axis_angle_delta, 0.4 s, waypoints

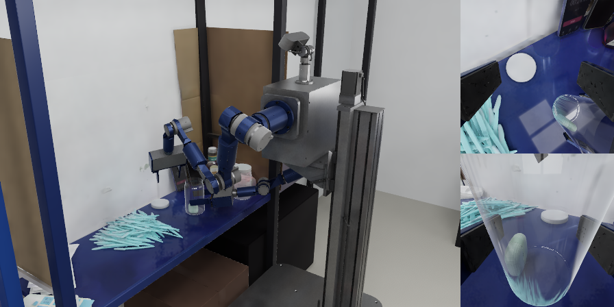R 433 127 64, 84 52 -17, 53 -85 0, 83. L 544 171 153, 40 -34 -85, -53 -85 10, 85. Camera -718 1445 906, 55 -76 -34, -81 -59 0

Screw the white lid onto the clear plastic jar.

right rotation: 0.39 0.90 0.20 0.1; gripper: 4.3
left position: 4.3 0.9 -10.8; rotation: 0.64 0.44 0.63 14.5; gripper: 8.6
